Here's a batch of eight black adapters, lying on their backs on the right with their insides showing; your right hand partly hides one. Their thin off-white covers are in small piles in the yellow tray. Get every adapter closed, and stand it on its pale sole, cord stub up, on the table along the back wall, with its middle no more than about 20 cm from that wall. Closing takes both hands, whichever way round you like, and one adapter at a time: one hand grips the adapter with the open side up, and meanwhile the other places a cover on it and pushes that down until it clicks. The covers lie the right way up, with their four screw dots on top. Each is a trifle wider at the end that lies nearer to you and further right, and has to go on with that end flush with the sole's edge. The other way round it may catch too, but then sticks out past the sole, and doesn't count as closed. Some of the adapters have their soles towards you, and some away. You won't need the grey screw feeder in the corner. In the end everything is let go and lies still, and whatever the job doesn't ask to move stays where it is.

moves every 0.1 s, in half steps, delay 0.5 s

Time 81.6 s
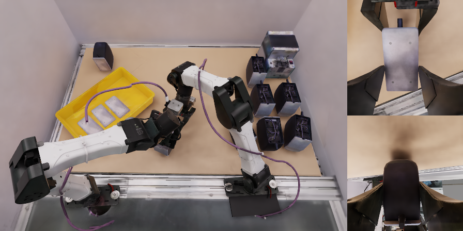C562 R497696341479586454590500457061 L490680328528578557590500456060

L503494503
L503494503
L501496503
hold
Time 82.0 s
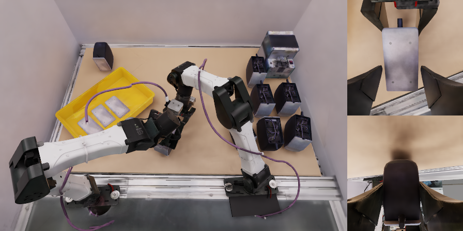C562 R497696341479586454590500457061 L490680328528578557590501456069

L497504501
L496504500
L496504500
L498504499
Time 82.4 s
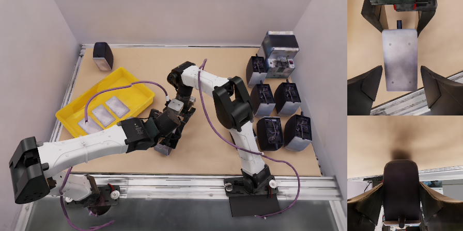C562 R497696341479586454590500457061 L491679329528577557590500455069

L498504499
L498504499
L498504499
L498504499
L498504499
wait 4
R501500503500498500529 L501502498499500502511
R499500502500498500529 L501502498500500500511
R500498500500500500525 L500502500500500500509
hold
R501496498
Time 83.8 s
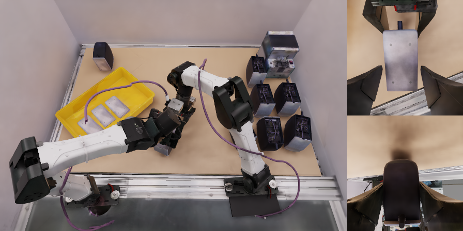C562 R497696341479586454590500457061 L491679329528577557590501456069

hold
R501496498
R513490505500498496500
R525484512502498490500
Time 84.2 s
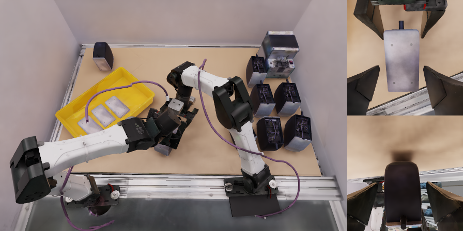C562 R497696341479587455591500458088 L491680329527577557590501456079

R539466537514498482500
R548452558525498476500
R551432572542500470500
R553420573554502463500
R548408558564500465500
R542390551572498471500
R556394527570486481500
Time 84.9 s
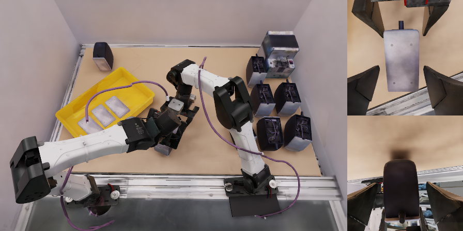C562 R499693344484590460591498459088 L491680329527577557590501456079

R571404511564474491500
R614440485550464494500 L499500497
R640470473541454495500 L496500494497500501500
R658490467536448495500 L493514486488502508500
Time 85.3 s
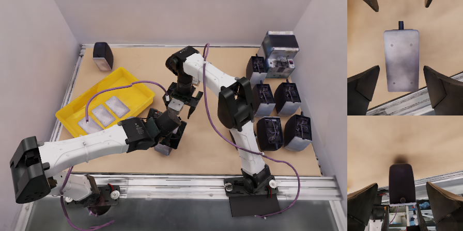C562 R505684354498599483592495461088 L491680329527577557590501456079

R661494470535444499500 L489526480478504513500
R657494468534440501500 L484542474457504521500
R653494467534438501500 L486552471439504529500
R645498466532442502495 L484546476426502535500
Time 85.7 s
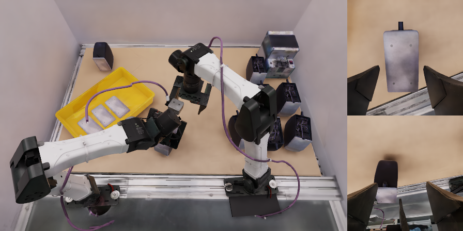C562 R518674348502600505597499475088 L491680329528577557590501456079

R636500467529444503495 L481536473418500538500
R604500477525460502500 L482524471415500539500
R575502489519474501500 L482516471413500538500
R535502503513482501500 L484516476419500534500
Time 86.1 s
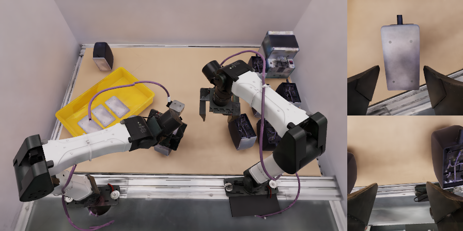C562 R542674338501599513600500495088 L490682328524583551589502455079

R512502513510486502500 L485518479425500532500
R502502516508492501500 L488520482441500524500
R500502517508496501500 L493522486452500517500
R500502515508498501500 L489518480468500511500
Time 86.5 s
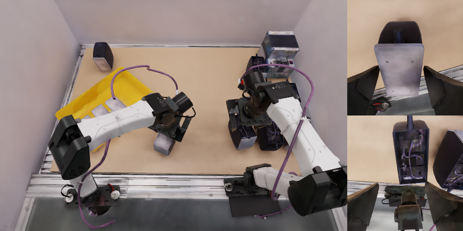C562 R564674330497597524599500512084 L492687331509597523590502456079

R500502515508500501500 L490510481478500506500
R500500515508500501500 L487502478481500503500
R500498511506500500500 L488500476483500504500
R500496506 L488498476483498504500
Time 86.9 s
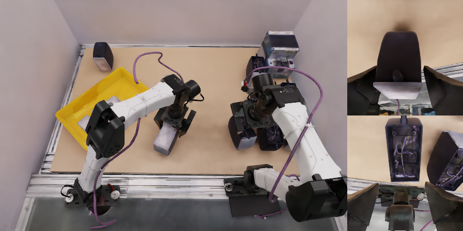C562 R567674329495597525598500518084 L494692335497600498590502457079

R501498503 L487498478483498504500
L487498478483498504500
L487498478483498504500
L489500480485498505500
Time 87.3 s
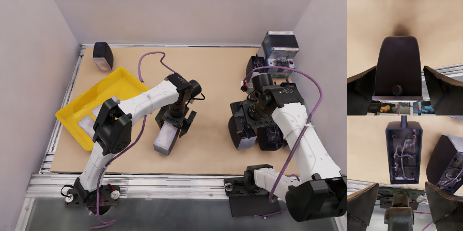C562 R567674331495596527598500519084 L495694336495600493590502456079

L493500486490498503500
L497500492
hold
hold
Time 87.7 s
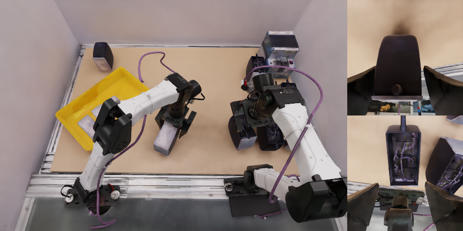C562 R567674331495596528598500519084 L494694335495600492590501456079

hold
hold
R498504510502500501500 L499498502502500501461
R498506521504500501500 L499498502502500501461
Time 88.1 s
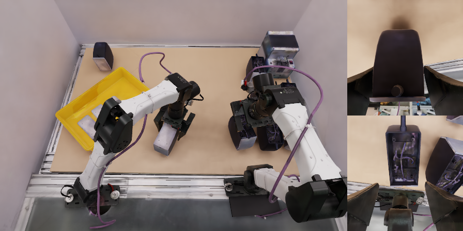C562 R567674331495596528598500519084 L493694333493599486590500457079

R497518535506502502500 L499500502502500501472
R497532546506502500500 L502500501500500500479
R496550542 L501498503500500500479
R498560536 L501498503500500500479
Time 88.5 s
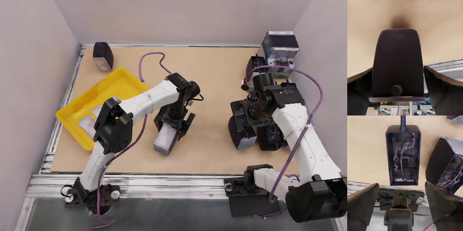C562 R567674331495596528598500519084 L493694333493599486590500457069

R499562523 L498472499508500497490
R500562517504500501500 L493446495513500494490
R501548509502500501500 L492406514530498484490
R500536504500500500500 L489364532547498474490
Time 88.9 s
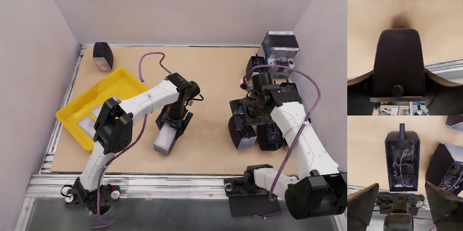C562 R567677335495595530598500519084 L493694333493599486590500457062

R497518507 L476330570563496467490
R497510507 L461308596569492463490
R497504507 L446306623571488464490
R498504506 L441314647574488467490
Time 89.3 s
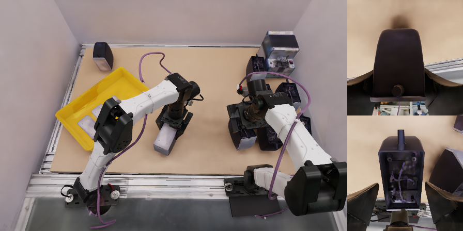C562 R567687335495596528598500518084 L493694333493599486590500457062

R499504504 L451314670581488466490
R499504504 L462308681591490461490
R499504504 L458304705603490458490
R499504502 L450300726615488456490
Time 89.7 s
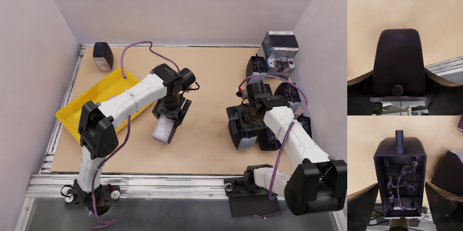C562 R567690335495596528598500518084 L491679342506600508591498459062

L439292732623484457490
L435284730629482457490
L434276713632482461490
L436262701637484465490
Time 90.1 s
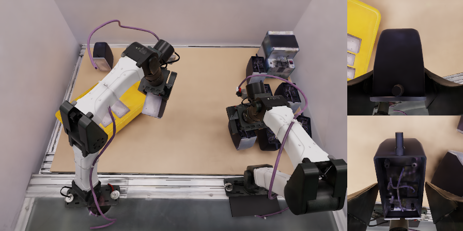C562 R567690336495596528598500518084 L480664367514593535595498467062

L438240691643484467490
L433216688649484467490
L424200689657482468490
L411192695663480469490
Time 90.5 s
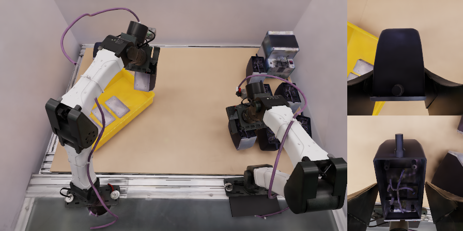C562 R567690336495596529598500518084 L469660392517578560597497476062

L397200698669476471490
L384212701673474473490
L381254694671474476490
L378284684671474478490
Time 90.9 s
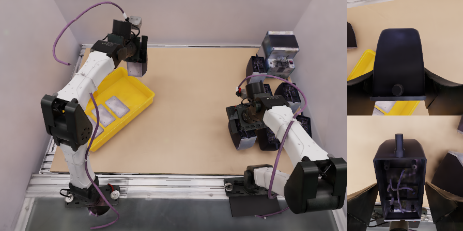C562 R567690336495596528598500518084 L458657412516558580598498482062

L380324665665476480490
L381354650664476484490
L386374637657478486490
L389400630650480485490
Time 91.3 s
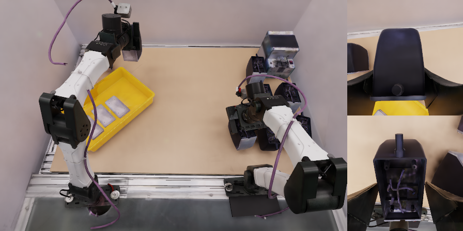C562 R567690336495596528598500518084 L452651426513539591599498487062

L395414622643482487490
L399430612636482488490
L403434601629482490490
L408434588625484490490
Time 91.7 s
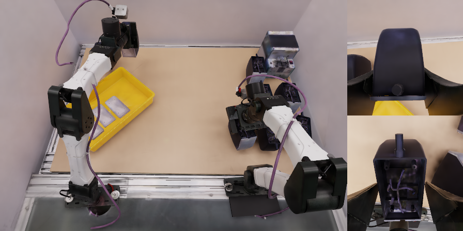C562 R567690336495596528598500518084 L447657436510532594600498490062

L416424574620486490490
L427408563618488491490
L434396556611488491490
L444388548606490493490
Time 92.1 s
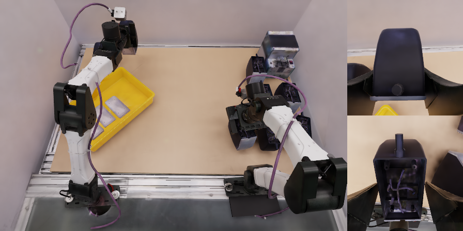C562 R567690336495596528598500518084 L445661442508524597600498492062

L450416544588492495490
L454448540572492497490
L467498519550494499490
L482534497527494502490
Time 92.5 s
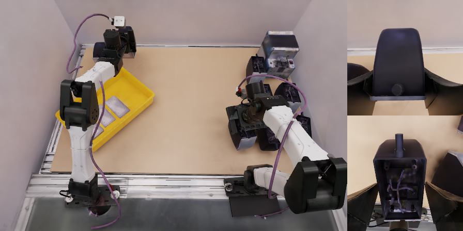C562 R567690336495596528598500518084 L441673447506521598600498495062

L497484492525498502526
L495486491514496503526
L496484494510496502524
L495480496510496502500
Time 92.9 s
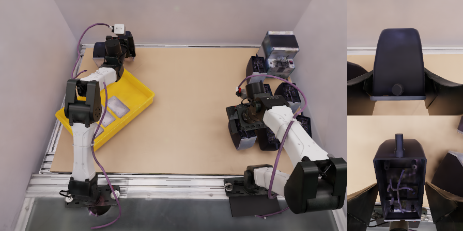C562 R567690336495596528598500518084 L436690450503518598600499497062

L497476497513496501500
L497476497513496501500
L497476497513496501500
L496474499513496501500
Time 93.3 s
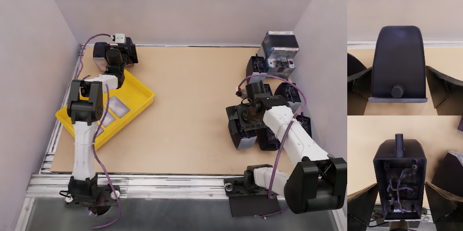C562 R567690336495596528598500518084 L436692449504514599600499496086

L498472499513498501500
L501466503513498501500
L503468503511500500500
L503474503506500500500
L501480503
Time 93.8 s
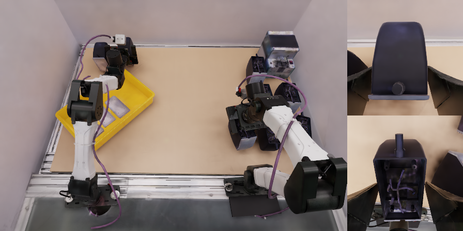C562 R567690336495596528598500518084 L436693449503514599600500497087

L502486501
L502486501
L502486501
L500486500
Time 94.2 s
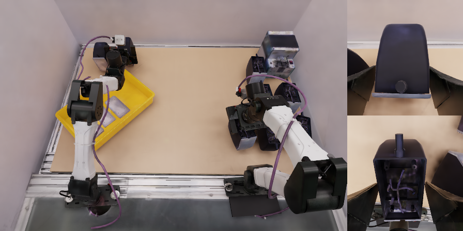C562 R567690336495596528598500518084 L435691449502510599600500498087

L500488500
L500492500
hold
L500506500
L500510500
L502508501
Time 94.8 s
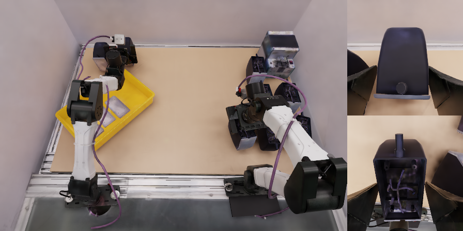C562 R567690336495596528598500518084 L435690449502509600600500498087

L502508501
L502506501
hold
hold
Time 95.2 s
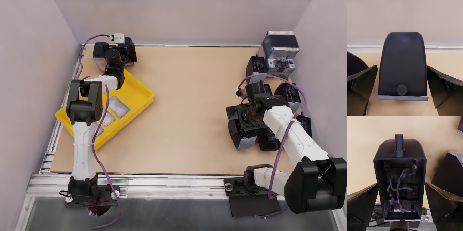C562 R567690336495596528598500518084 L435689449502509600600500498087

hold
R498500499500500500460
R500500500500500500460 L502504501
R500500500500500500469 L501498496
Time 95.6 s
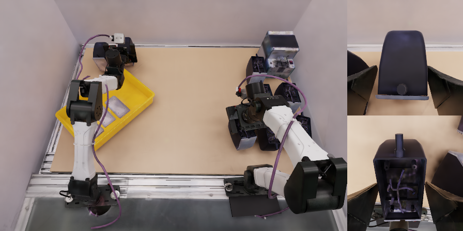C562 R567690336495596528598500518084 L435689449502510600600500498087

R500500500499502502480 L500490494
R498500499499500502480 L500470483
R498500499499500502480 L498448473
R497478503504502501490 L497422454
R497456507506502502490 L496400440
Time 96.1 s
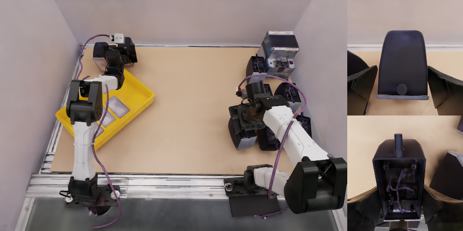C562 R567690336495596529598499518062 L435689449502510600600500498087

R490420513512510503490 L493406415496494499500
R485384522517518500490 L490422397491490501500
R449374536529534503490 L483470377474478500500
R416378548539548505490 L480510367461468501500
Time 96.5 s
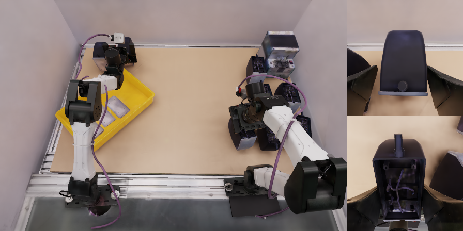C562 R567690336495596529598499518062 L435685446502511599600500498087

R375412536539558509490 L478554357444454499495
R354436521535568514490 L477584348432444496495
R346454513531572515490 L477600344426438492493
R345458515530574512490 L475606337425436489500
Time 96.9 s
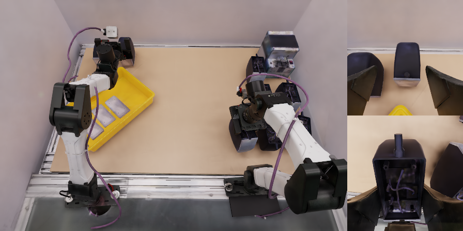C562 R565683334497597526599499515062 L433668433499510599600501501087

R348454519530574510490 L474602334427434483494
R350450519533572509490 L476588335430434480500
R355454517532568506490 L483564344439434475493
R364462510529562503490 L489546351445434471500
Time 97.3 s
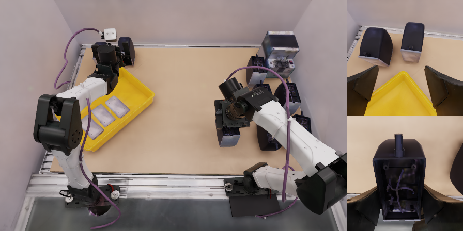C562 R546678333500594534600499503062 L433667416484528594599502516082

R381472510525554502490 L491542367454436469494
R399478509522546500490 L494544381461438467500
R426484513520536499490 L496556414474452472500
R445488514518526499490 L502566442484464476500
